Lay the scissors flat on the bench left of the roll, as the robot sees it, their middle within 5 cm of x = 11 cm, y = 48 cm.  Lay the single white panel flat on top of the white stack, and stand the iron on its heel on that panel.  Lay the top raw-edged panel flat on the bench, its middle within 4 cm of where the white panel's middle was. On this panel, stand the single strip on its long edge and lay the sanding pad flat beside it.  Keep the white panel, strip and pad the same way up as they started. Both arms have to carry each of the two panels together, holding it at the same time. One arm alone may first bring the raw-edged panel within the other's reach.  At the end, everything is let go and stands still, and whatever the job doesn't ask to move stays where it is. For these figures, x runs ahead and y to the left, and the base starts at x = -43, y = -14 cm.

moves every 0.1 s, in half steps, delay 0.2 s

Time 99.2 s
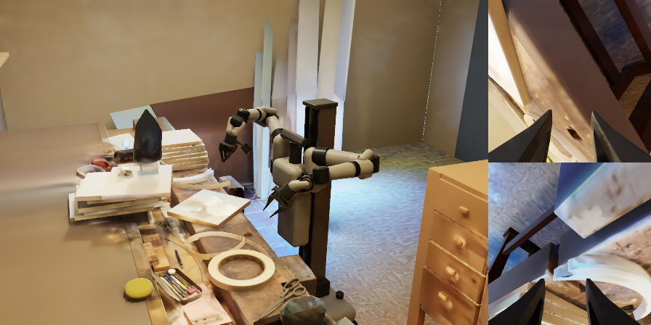C521 R474700783474596509467500406034e529667859 L522711661434575496572561467034e627674705

B510497519
B511497519
B510497519
B511497519
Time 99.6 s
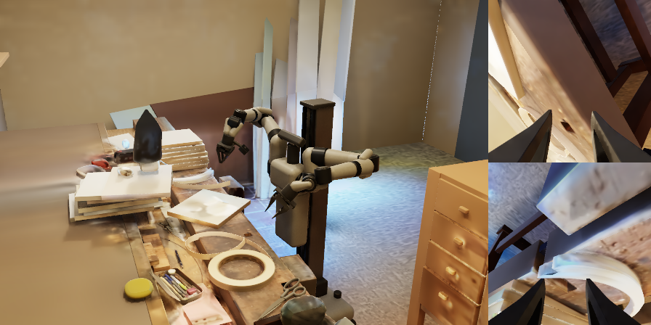C521 R471700779473596508471500404034e523667857 L523711659435575493573561470034e627674706

B510497519
B511497519
B510497519
B511497518
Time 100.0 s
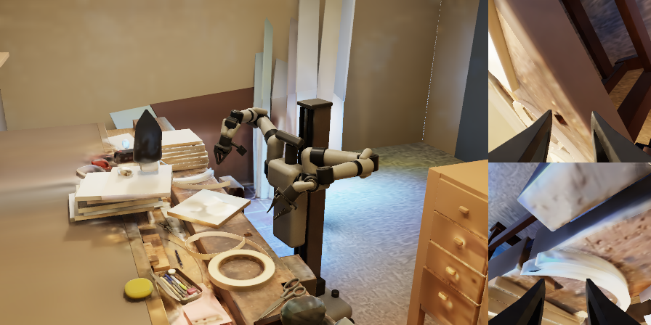C521 R468700774473596507475500403034e517667854 L525711656435575491574561473034e627674708

B511497518
B511497519
B511498519
B510498519
